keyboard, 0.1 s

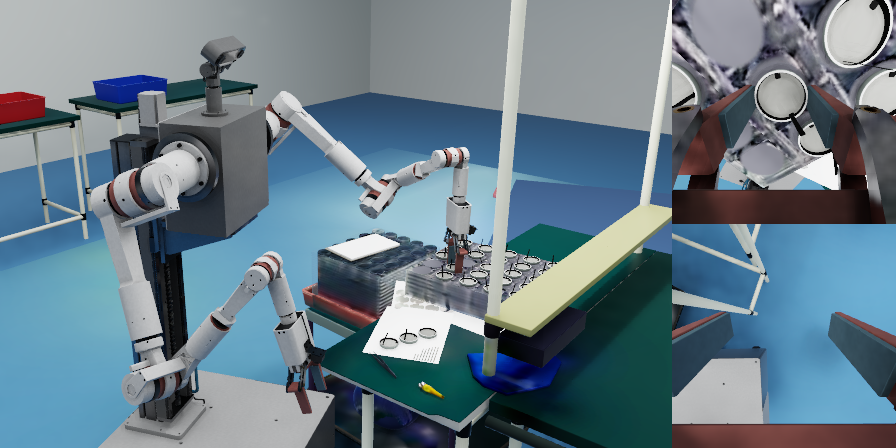R -44 874 1313, 27 96 -8, -33 2 -95, 78. L 334 813 1892, -1 100 0, 24 0 -97, 46. Base. Camera 902, 0 34 94, 100 0 0

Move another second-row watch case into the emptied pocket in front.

L> r6 w2 x19
